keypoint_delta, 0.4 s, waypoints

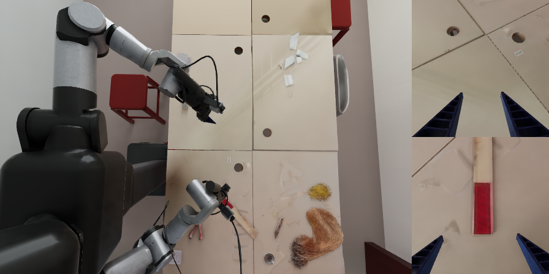R 73 838 -257, 36 87 -34, -70 2 -71, 103. L 55 731 154, 62 68 -38, -52 0 -86, 55. Camera 914, 0 100 8, 100 0 0

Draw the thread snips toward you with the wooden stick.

R501502501505496482496492491 L500500500498500496502500504
